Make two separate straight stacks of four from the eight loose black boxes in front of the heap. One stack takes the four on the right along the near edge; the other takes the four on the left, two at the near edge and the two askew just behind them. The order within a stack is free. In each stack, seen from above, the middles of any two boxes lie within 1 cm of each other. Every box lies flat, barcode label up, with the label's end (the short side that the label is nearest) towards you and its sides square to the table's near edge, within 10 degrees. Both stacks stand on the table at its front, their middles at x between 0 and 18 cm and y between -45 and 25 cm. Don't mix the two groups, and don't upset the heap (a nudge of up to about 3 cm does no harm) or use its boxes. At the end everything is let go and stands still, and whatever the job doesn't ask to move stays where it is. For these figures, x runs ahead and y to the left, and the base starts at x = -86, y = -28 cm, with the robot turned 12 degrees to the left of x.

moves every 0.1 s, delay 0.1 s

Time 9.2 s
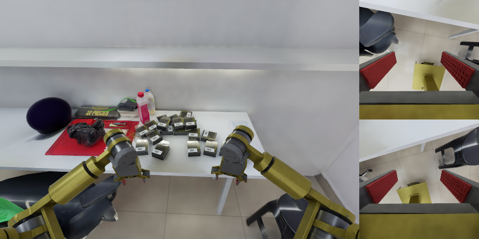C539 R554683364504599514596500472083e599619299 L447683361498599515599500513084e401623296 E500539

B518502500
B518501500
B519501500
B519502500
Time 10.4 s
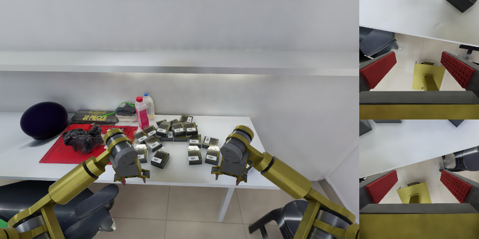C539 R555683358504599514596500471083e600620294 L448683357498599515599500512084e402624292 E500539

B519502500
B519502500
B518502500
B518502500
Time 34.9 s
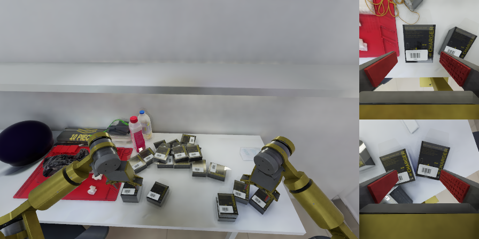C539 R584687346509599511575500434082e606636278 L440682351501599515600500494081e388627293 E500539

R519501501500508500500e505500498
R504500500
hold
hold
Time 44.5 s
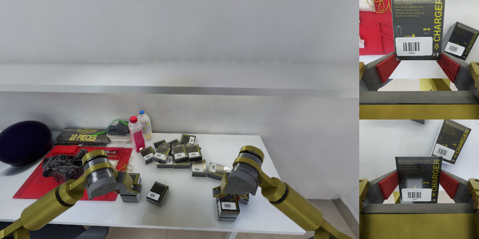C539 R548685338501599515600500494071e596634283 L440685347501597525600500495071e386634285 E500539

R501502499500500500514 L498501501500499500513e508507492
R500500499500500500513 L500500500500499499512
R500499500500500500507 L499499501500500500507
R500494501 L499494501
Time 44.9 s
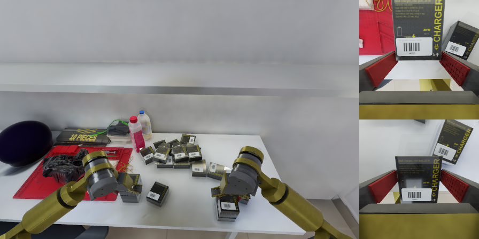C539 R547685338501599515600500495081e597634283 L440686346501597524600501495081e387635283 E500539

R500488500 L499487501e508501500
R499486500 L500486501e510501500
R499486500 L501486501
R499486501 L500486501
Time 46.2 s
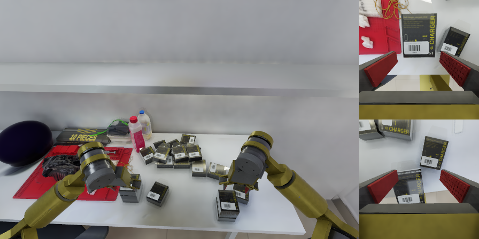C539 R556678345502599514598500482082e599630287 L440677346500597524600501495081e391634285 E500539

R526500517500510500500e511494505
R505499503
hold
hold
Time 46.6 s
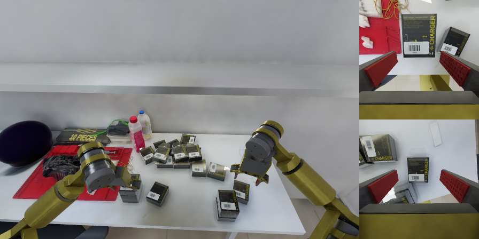C539 R570678356505599514593500463082e605627291 L440677346500597524600501495081e392633286 E500539

hold
L505500502500501500500e502499502
L517501508499505500500e507494510
L530502514498510500500e514487519
L540501517497512501500e520481525
L545500519497513501500e524475529
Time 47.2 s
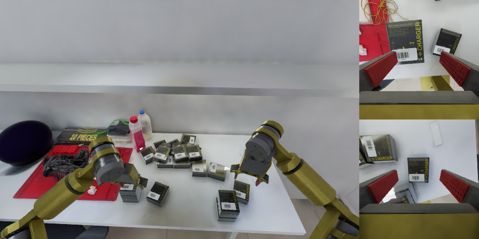C539 R570678356505599514593500463082e605627291 L449678350503598522599501485081e396630291 E500539

L545498519497514501500e524471529
L541496517497513501500e524469527
L534494515497510501500e522471522
L524495511498507501500e517476516
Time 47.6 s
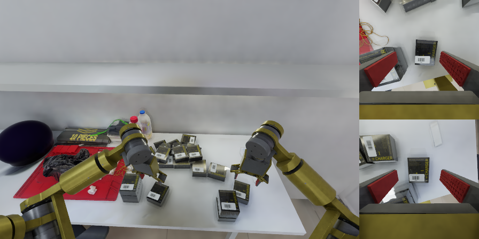C539 R570678356505599514593500463082e605627291 L468678357505599515594500465081e406618302 E500539

L515496507499504500500e510486509
L505498503e504495503
hold
hold
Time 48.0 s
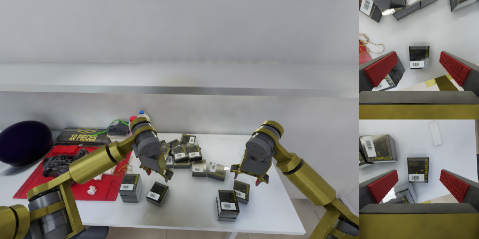C539 R570678356505599514593500463082e605627291 L473676360506599514592500460081e410613306 E500539

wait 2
R500505501 L500506499
R499511501 L501512498
R499513500 L500513498
R499513500 L500513498
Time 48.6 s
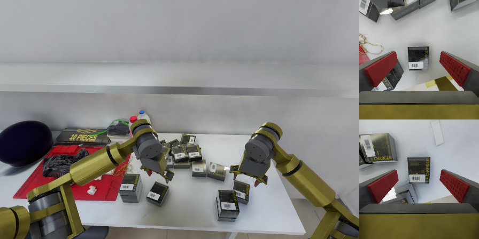C539 R570681356505599514593501462082e605628290 L474679359506599514592500460081e410614305 E500539

R499512500500499499500 L500514498
R500512500 L500514498
R500513500 L500514498
R499513500 L500514498
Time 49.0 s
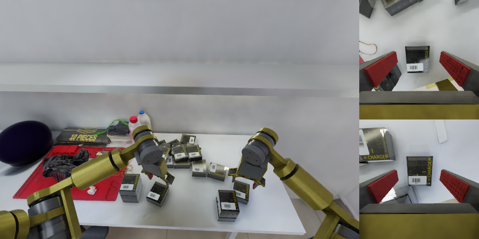C539 R569686356505599514593500463082e605629288 L474684359506599514592500460081e410616303 E500539

R499512500 L499514497e503509492
R500512500 L500514498e503509491
R500513499 L500514498
R501513499 L499513499
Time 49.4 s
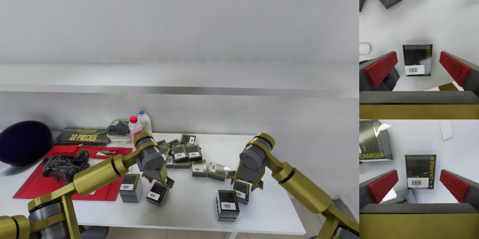C539 R569692356505599514593500463082e606630287 L474691358506599514592500460081e410619301 E500539

R502512499 L498514499
R503511499 L497513500
R502507499 L498508500
R501507499 L499507500
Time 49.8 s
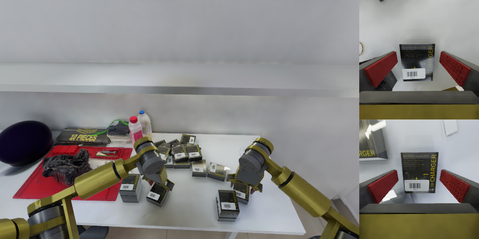C539 R570696356505599514593500463082e606631285 L474695358506599514592500460081e410620300 E500539

R501509500 L499509501
R501508499 L498509500e503505494
R501507499 L499508500e504506494
R501507500 L501508499
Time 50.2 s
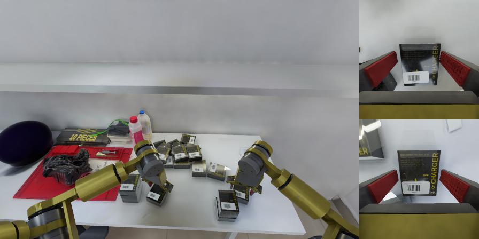C539 R570700356505599514593500463082e607632284 L473700359505599514592501460081e410622298 E500539

R500506500 L500507499
R500505500 L500506499
R500503500500500500460 L500503500500499500460
R500501500500500500460 L500501500500499500460
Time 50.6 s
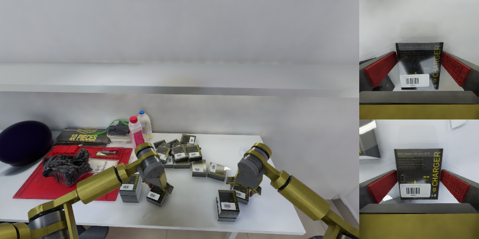C539 R570702356505599514593500463082e607632284 L473702358506599514592500460081e410623297 E500539

R499500500500500500460 L500499500500500500460
R502501499500500500460 L500502497500500500460
R501499499500500500460 L500500499500500500460
R500500499500500500460 L500500500500500500460
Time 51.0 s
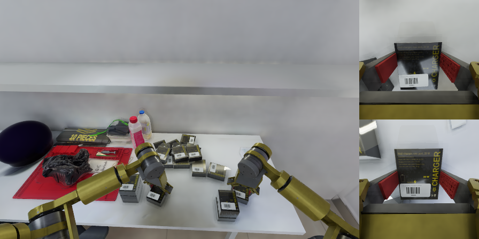C539 R570702356505599514593500463071e607633283 L473702358506599514592500460071e410623297 E500539

R500495500 L500494500
R500489500 L500488500
R500486501 L501486501
R500486501 L501487500
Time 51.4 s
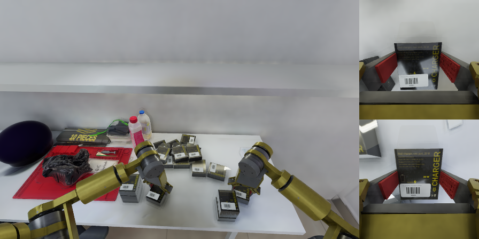C539 R570700355506599514593500463071e607632284 L473699358506599514592501460071e410623297 E500539

R499493500 L500493500
L500498501
hold
hold
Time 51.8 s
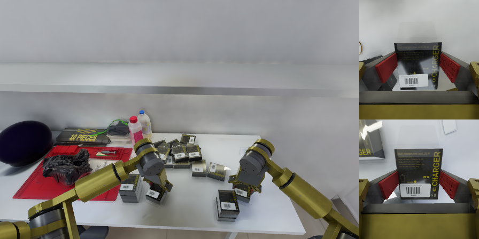C539 R570697355506599514593500463071e607632285 L473697358506599514592500460071e410622298 E500539

hold
R500494500 L498495500500499500490
R500488500 L496490500
R499486500 L497488500500499499490
R499486500 L496488501500498499490
R499486500 L495488501
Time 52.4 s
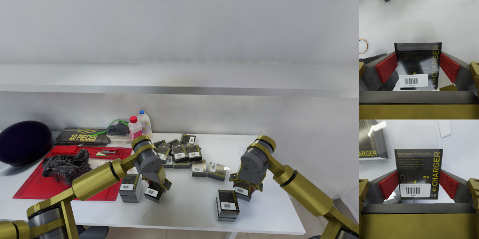C539 R571692355506599514593500463070e607631286 L472692358506599514592500462071e409622298 E500539

R499487500 L495489501500498500490
R499487500500499500490 L495489501
R499486500 L496488501
R499486501 L496488501500498500490
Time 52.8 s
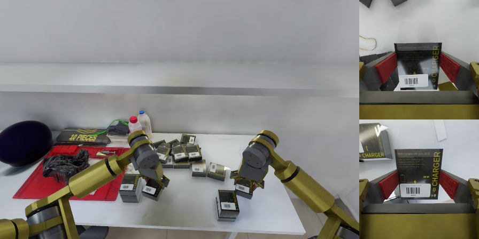C539 R570686355506599513593500463070e606629288 L470687358506599514593500464071e408621299 E500539

R499486501 L496488501
R499486500 L496488501
R499487500 L495488501500498500490
R497487499501499500490 L495489500e494494506
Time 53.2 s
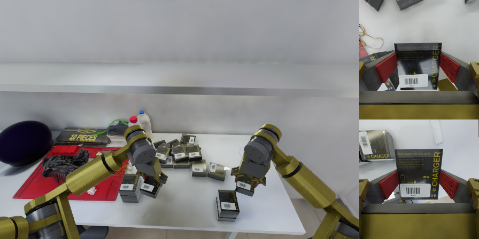C539 R570680355506599513593499464070e605628290 L468682358505599514594500466071e408620301 E500539

R496487498 L496489500e494493507
R494491495500497500490 L494489502500498500490
R491494493500496500490 L494489502
R490497492500496500490 L491491501500497500490
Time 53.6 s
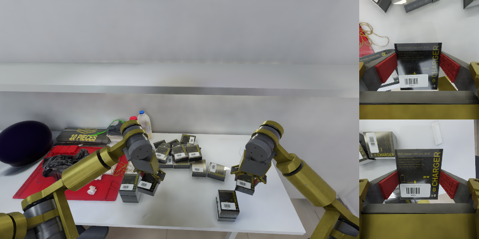C539 R568676353505599514594500466070e604627291 L465677358505599514595500468071e406618302 E500539

R489499491500496500490 L489493501500496500490
R490500491500496500490 L489497501500496500490
R490500491500495500490 L488499501500496500490
R490500491500495500490 L488500501500497500490
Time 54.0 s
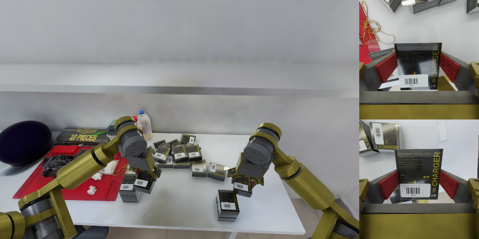C539 R564675350504599515596500472070e603628290 L461675359504599514597500474071e403618303 E500539

R489500491500496500490 L487500501500496500490e488499501
R489500491500496500490 L487500501500496500490e488499501
R489500491500496500490 L487500502500496501490
R490500491500496500490 L487500501500496500490
